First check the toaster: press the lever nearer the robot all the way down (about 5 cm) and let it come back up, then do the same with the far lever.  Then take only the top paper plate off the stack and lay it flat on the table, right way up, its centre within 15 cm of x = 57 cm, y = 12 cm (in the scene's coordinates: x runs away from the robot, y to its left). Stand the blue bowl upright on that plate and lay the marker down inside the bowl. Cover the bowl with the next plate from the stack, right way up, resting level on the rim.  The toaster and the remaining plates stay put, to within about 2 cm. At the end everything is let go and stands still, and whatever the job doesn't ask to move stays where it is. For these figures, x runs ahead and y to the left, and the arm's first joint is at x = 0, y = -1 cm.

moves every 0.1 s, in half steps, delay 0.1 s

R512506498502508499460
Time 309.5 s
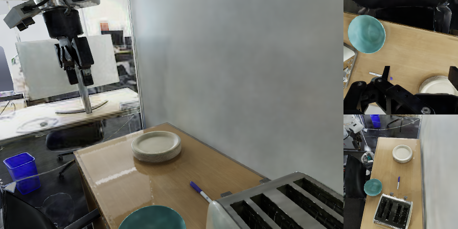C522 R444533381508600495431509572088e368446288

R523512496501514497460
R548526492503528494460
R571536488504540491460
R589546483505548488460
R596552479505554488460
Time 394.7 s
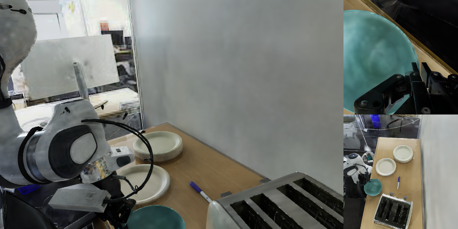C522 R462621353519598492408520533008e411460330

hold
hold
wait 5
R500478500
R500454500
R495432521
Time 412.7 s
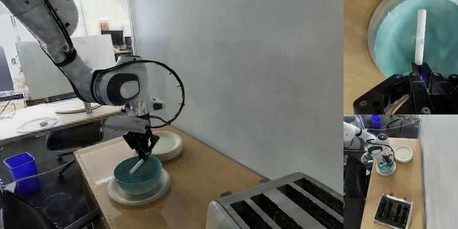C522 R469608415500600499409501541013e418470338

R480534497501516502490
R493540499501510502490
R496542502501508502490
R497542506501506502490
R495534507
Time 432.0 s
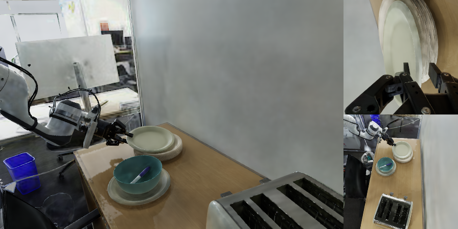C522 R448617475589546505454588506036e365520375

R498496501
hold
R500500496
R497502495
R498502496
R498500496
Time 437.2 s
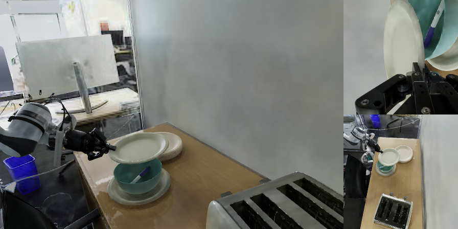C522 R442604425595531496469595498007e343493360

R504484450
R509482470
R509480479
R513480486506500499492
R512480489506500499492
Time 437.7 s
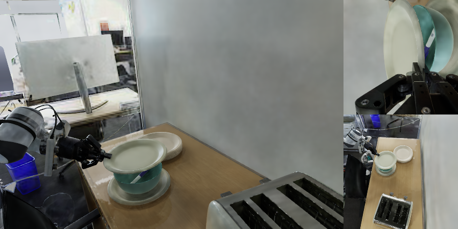C522 R441605415595531496469595498007e340490357

R512482493506500499492
R511482496507500501492
R511482496505500502492
R514480497
R514480501
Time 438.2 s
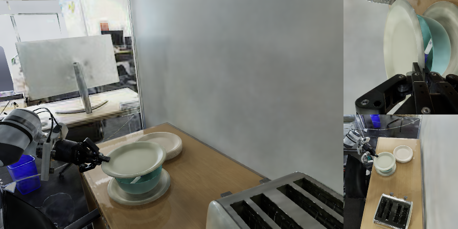C522 R441605411595531495469595498007e339489356

R513478507507500501492
R514478513507500501492
R513480516507500501492
R514480517
R514480517
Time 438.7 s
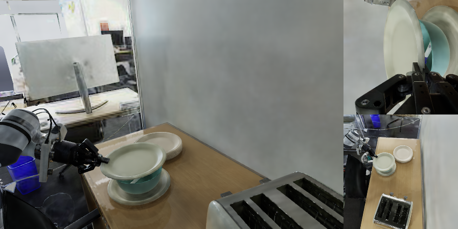C522 R441605410595531496469595499007e339488355

R513482516
R509488511
R504494507
R500500504
R499504503
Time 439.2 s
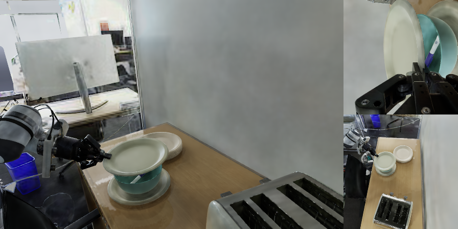C522 R442602412595531496469595501007e340487355

R501504502
R501504502
R501504502
R501504502
R501504502
R501504502
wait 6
R502512499496500500492
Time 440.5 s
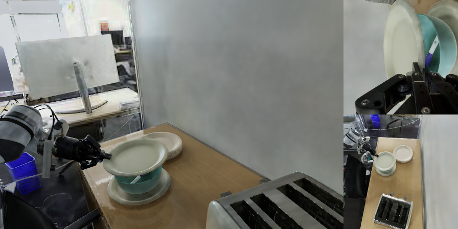C522 R442603412595532496468595501007e341487355

R503522496493500504492
R503522494491500505492
R504524495491500505492
R504520498493498504492
R502520499493498504492
R500520500493498504492
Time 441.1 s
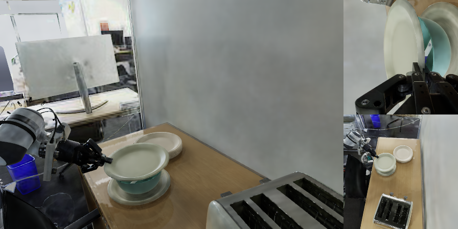C522 R443607411594533495467594499007e342489357

R500520500495498503492
R501520502
R501514502
R501510502
R501506502
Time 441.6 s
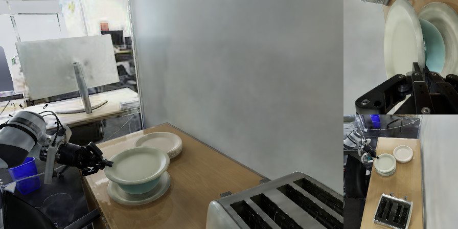C522 R443610411594534496466594498007e342490358

hold
hold
R500500500498500501524
R499500498498500501524
R499500498498500501523
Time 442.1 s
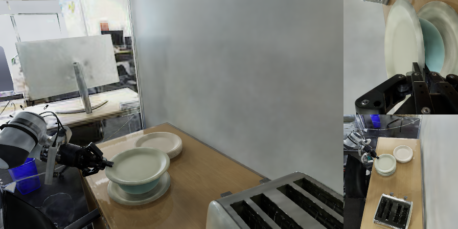C522 R443610411594534496466594498017e342491358

R497500499498500501514
R497500499498502501505
hold
R481500499
R462500498
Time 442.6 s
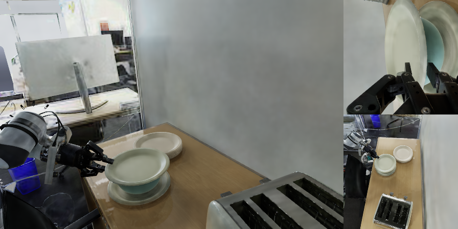C522 R443610411594534496466594497031e342491358

R443496497
R430488497
R429456496
R433426494
R444408490
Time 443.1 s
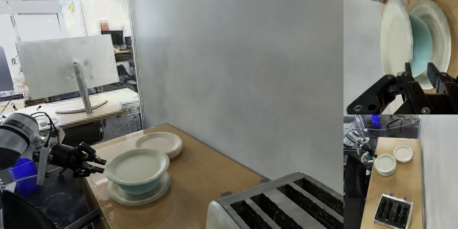C522 R434611413594535497465594496031e340490356

R454404482
R472428474
R485452469
R493472467
R497482470
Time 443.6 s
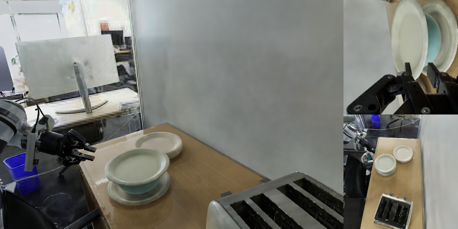C522 R428600415594535497465594497031e340481350

R497484474
R494486481
R493488488
R494492494
R497496499
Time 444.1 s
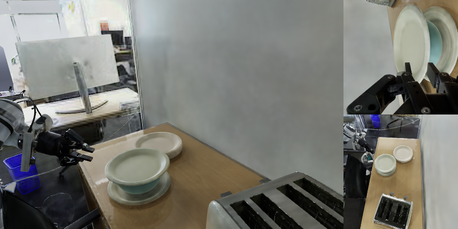C522 R427598411594534495466594496031e341479349

hold
R504500503
R504502503
R502502504
R501502502
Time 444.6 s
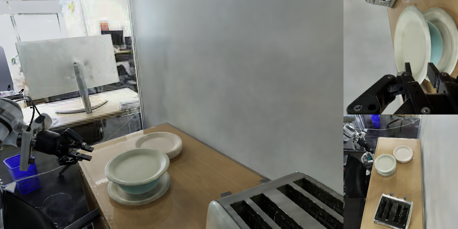C522 R427597411594534495465594497031e341478348

R501502502
R501502502
R501502502
R501502502
R501502502
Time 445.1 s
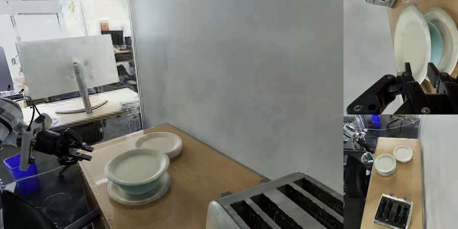C522 R427597411594534495465594497031e341478348

R501502502
R501502502
R501502502
R501502502
R501502502
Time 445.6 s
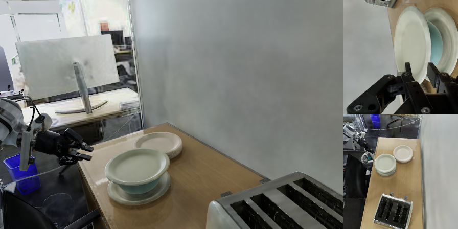C522 R427597411594534495465594497031e341478348

R501502502
R501502502
R501502502
R499502503
R499502503
R499502503
R499502503
R499502503
R499502503
R500502504
done
